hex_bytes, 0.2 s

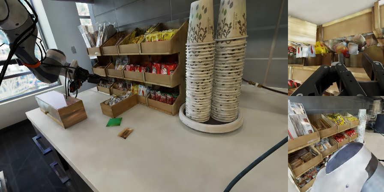R -266 219 834, 89 45 6, -8 3 100, 37. Camera 329, -5 38 92, 99 12 0

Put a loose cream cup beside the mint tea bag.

81380A84482070780F941
